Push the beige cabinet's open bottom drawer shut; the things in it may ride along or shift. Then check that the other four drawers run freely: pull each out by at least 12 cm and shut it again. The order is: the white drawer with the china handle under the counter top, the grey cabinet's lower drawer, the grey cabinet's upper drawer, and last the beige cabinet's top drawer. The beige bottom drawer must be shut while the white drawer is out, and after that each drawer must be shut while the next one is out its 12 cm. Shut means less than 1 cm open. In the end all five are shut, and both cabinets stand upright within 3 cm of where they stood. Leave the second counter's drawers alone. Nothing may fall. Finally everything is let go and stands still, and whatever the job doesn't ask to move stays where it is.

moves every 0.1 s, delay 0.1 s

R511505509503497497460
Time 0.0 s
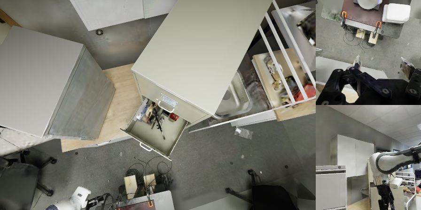C576 R416749172513597481410504457084e465674082

R521510518507495494460
R539519534513490488460
R553526546517486485460
R563530552520484482460
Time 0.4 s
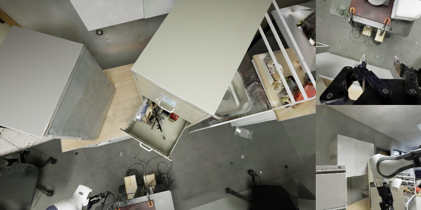C576 R423753180523597493414517452051e465674082

R568531554521483481460
R569530553521482481460
R569528552521482481468
R568527553520482482478
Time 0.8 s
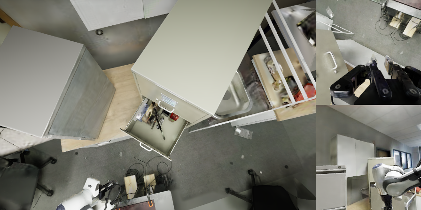C576 R443764199541589519429544446012e463674082

R567525554520483482487
R564524556521483482500
R560525559521483482500
R551524558519484483500
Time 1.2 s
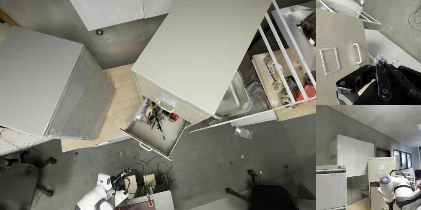C576 R463770217552571547451570448000e460673085

R534520544513488488500
R527517544513489489500
R517510537510492492500
R514506539511492493500
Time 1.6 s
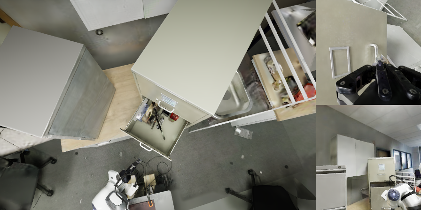C576 R475776228555556562468583454000e458672096

R514505540510492493500
R510502531508494495500
R507501522505497498500
R503498514503499499500
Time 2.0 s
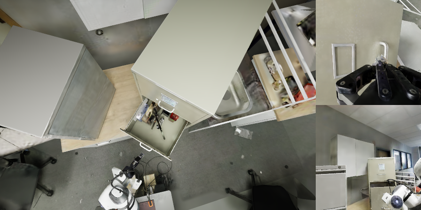C576 R478778236553548570476587458000e459672104

R501496510
R502495508
R502495507
R502497505
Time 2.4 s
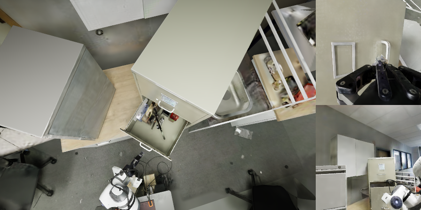C576 R478778238553547570476588459000e459672106

R502499503
R501500502
hold
hold
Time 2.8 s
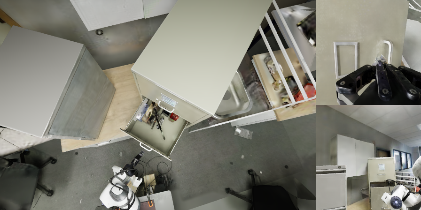C576 R478777239553547571476588460000e459672107

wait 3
R505499510
R510498520
R513499524
R513501524
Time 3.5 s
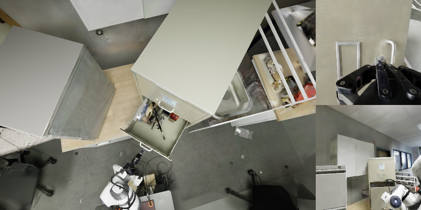C576 R480776242554545571477589461000e460672109

R511504520
R508504516
R506503513
R505502511
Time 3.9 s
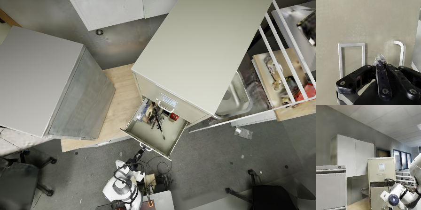C576 R483776247554545571476589461000e461673114

R505502509
R505502509
R505502509
R507501510
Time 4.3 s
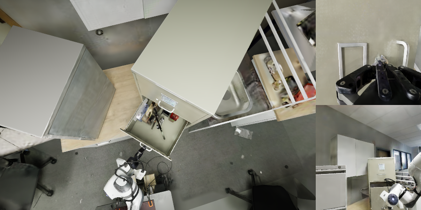C576 R484777249554546571476589461000e462673116

R509500514
R511500518
R516500526
R521500533
R529500546
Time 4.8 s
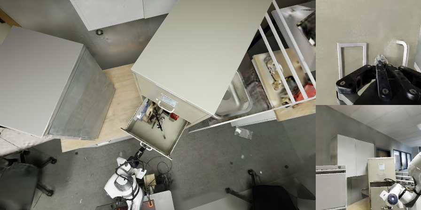C576 R485777251554546571476589461000e463674118

R536500558
R542500568
R547500576
R549500580
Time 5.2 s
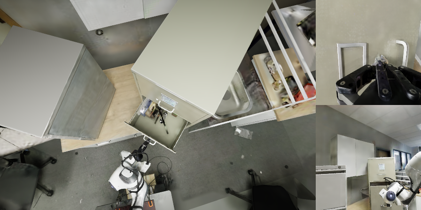C576 R493777265554547570475588461000e467678129

R550500581
R550500581
R550500580
R544500572
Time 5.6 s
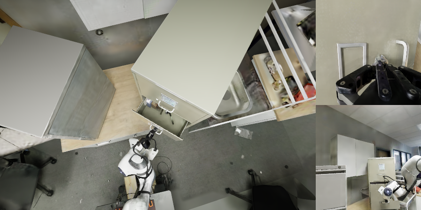C576 R503777282553546571475589460000e472684141

R539501563
R532501551
R526501540
R520501531
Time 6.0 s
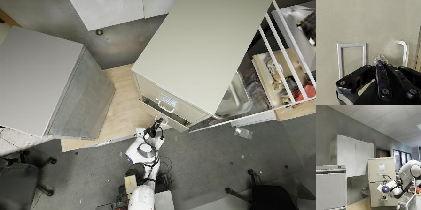C576 R511777296554546571476589461000e477692151

R516501525
R513500520
R511500518
R510500516
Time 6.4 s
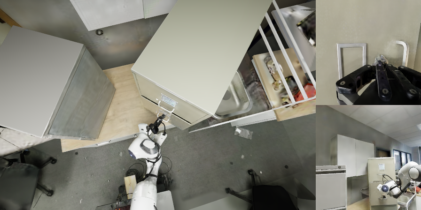C576 R514777300554546571476589461000e479695154

R509501515
R509501514
R509501514
R509501514
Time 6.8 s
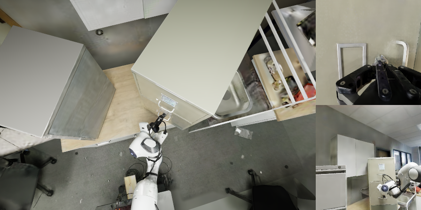C576 R515777302554546571476589461000e479696155

R509500514
R510500515
R510500516
R511500518
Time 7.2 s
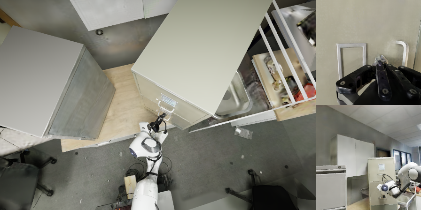C576 R515777302554546570475588460000e479696155

R512500519
R512500520
R513500521
R513500521
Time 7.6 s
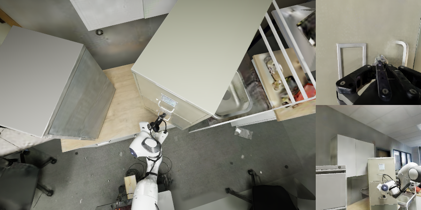C576 R515777302554547570475588460000e479696155

R513500521
R513500521
R513500521
R513500521
R513500521
R513500521
R513500521
R506502509500498499539
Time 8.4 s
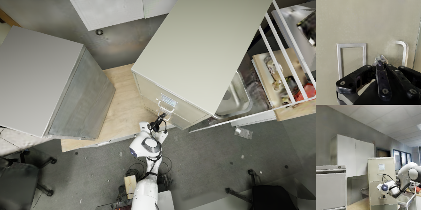C576 R515777302554547570475588460000e479696155

R499503498500496499539
R485505478500494499536
R472504459500492499527
R457507441500491499518
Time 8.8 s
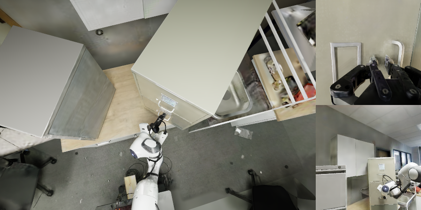C576 R513780299551546572478588459031e478694153

R445509427499490500509
R436513423499490500500
R432516423498490500500
R432522428499491499500
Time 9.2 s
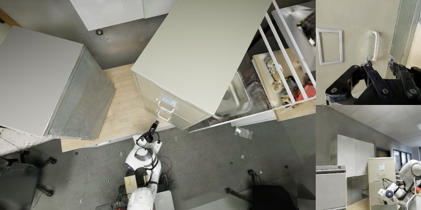C576 R497787283542547577482588456040e474687146

R432526434499492498500
R432531442500492497500
R432534449500492497500
R433536454500491498500
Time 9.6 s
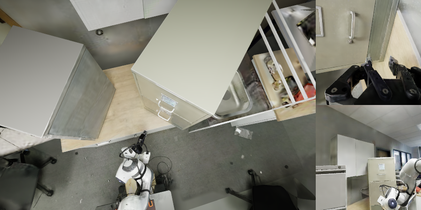C576 R476798267535548580487588453040e468683141

R434537457500491498500
R435538460500491498500
R435541462500491498500
R434544464500491498500
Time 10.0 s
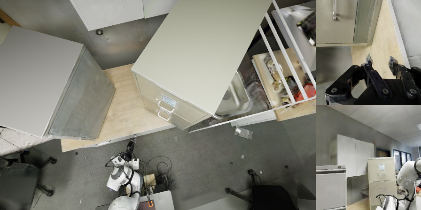C576 R452811255526548584493588452040e462685143

R434546465500492498500
R434548467499492498500
R435549468499492498500
R436550471499492498500
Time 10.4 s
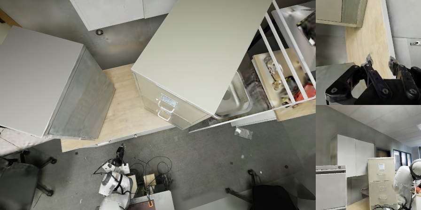C576 R433823247519547586497588452040e457689149

R436551473499493498500
R435553477499493498500
R434554482498492498500
R433556487498492497500
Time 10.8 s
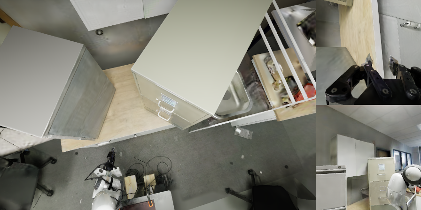C576 R412837239511547587502588452040e449699158

R434558492498492497500
R435557497499491496500
R436557501499490495500
R448549505499491495500
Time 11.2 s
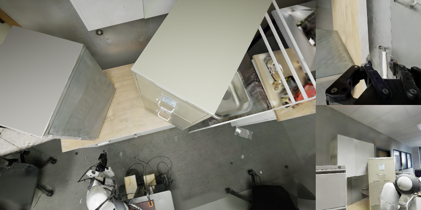C576 R391852236503548588505587452040e441712166

R460541507499492495500
R478528507499495495500
R491516505500496495500
R498509503500497495500
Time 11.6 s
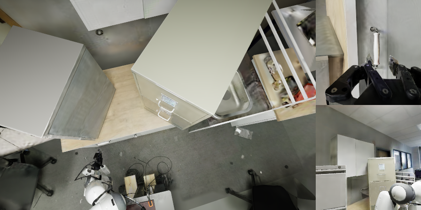C576 R381861238499549587507587451040e436722170

R500504500500497495500
R501503499500497495500
R501503498500497495500
R501503498500498495500
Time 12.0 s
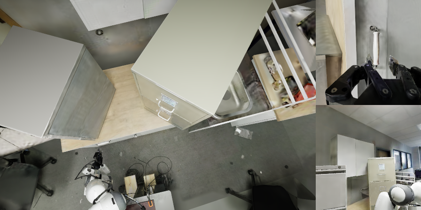C576 R381861239499548587509587452040e435724170

R500502498499499497500
hold
hold
hold
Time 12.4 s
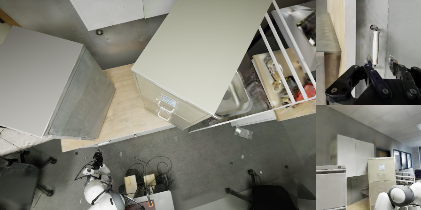C576 R381862238499548588512587452040e434724170

R502500499
R502499499
hold
hold
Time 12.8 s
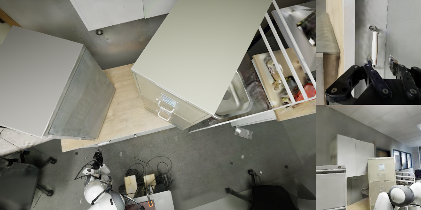C576 R381862238500549587512586451040e434724170

R500498499
R500498500
R500498500
R500498499
hold
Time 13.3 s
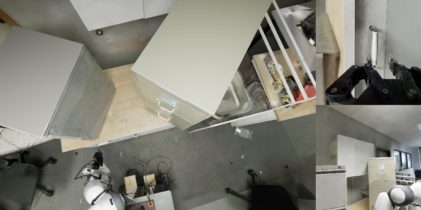C576 R381862238500549587512586451040e434724170

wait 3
R506505512
R511510526
R511517537
R507523544
R502526541
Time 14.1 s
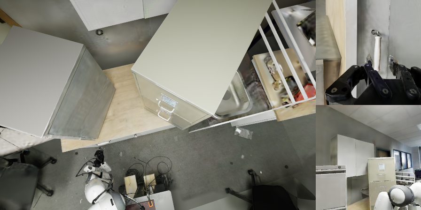C576 R384863245501549587512586451040e435725171

R499529536
R498527528
R497524522
R498519516501498501460
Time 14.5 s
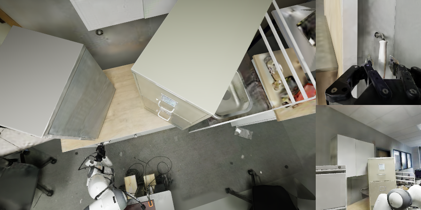C576 R384867253502549587512586451040e435730173

R498516512501498501460
R499513508500498501464
R500511506500499500474
R500508506501499500483
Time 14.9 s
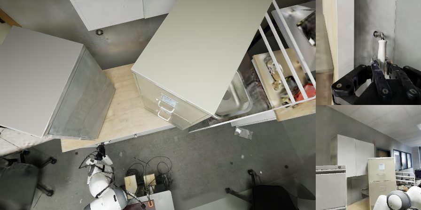C576 R384869254501550587512586450012e435732173

R500506506501499500488
R502506494501499500488
R505506482501499500488
R510506463
R514506444
R518506429
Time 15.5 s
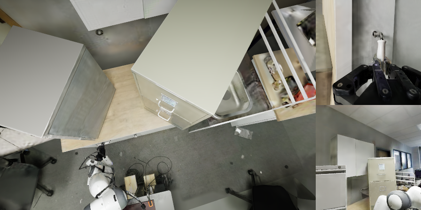C576 R385869250502549587512586451012e434731173

R520506421
R520506418e489480488
R520506418e487483488
R517506427
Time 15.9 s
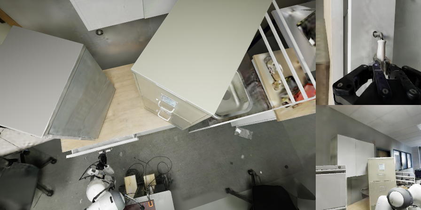C576 R390869232502548588512587452012e432726170

R515506437
R511506455
R507506471
R504506482
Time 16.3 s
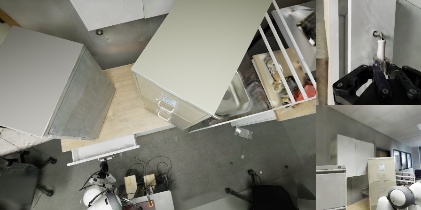C576 R393869219501548588512587452012e430723168

R503506487
R503506489
R503506489
R502506489
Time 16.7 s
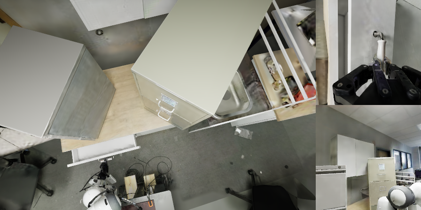C576 R393869219501548588512587452012e430723168

R502506490
R502506490
R502506490
R499503505
R496500519
R495500522
R491500536
R488500549
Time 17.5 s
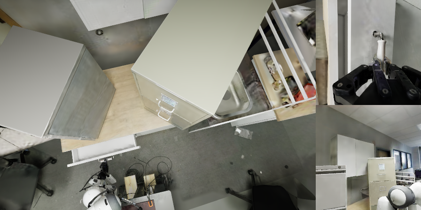C576 R393869220501549587512586451012e430723168

R487500556
R485500562
R485500566
R485500564
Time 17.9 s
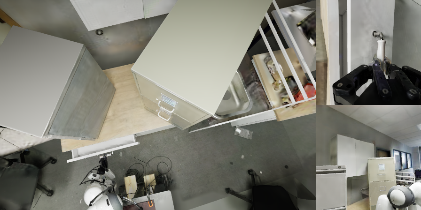C576 R390869231501551586512585449012e432724169

R485500564503499501490
R486500561503499501490
R488500551503499501490
R490500545503499501490
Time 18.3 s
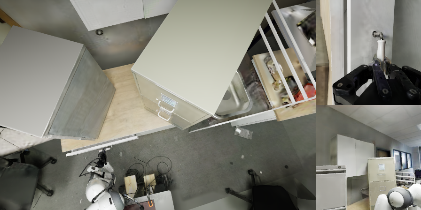C576 R387869243501551586512585449012e433727171

R491500541503499501490
R492500537503499501490
R492500535503499501490
R493500533503499501490
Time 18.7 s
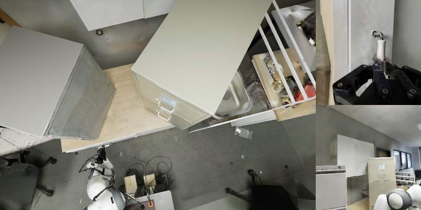C576 R385869248501551586512585449012e433729172

R494500531503499501490
R494500529503499501490
R494500528503499501490
R495500527503499501490
